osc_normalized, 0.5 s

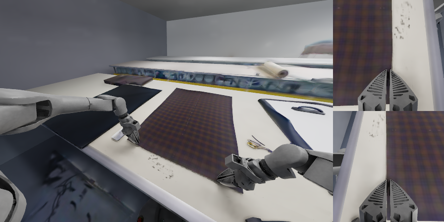R 258 -250 34, 16 33 -93, 91 -42 1, 8. L 502 271 32, -9 -19 -98, -91 41 0, 7. Base. Camera 53 26 633, 82 2 -57, 1 -100 -2

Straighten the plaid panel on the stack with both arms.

[-0.041, 0.043, -0.002, 0.006, -0.003, -0.010, 1.00, -0.012, 0.036, 0.000, 0.001, 0.000, -0.022, 1.00, 0.000, 0.000, 0.000]
